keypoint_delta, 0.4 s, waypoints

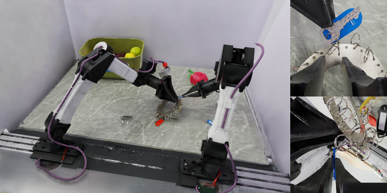R 191 588 744, -79 58 19, 34 69 -64, 4. L 144 613 754, 84 12 -53, -53 -3 -85, 22. Camera 705, 0 62 78, 100 0 0

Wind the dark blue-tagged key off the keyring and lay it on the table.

R499501501503507496500500501 L499500499503500503498500495
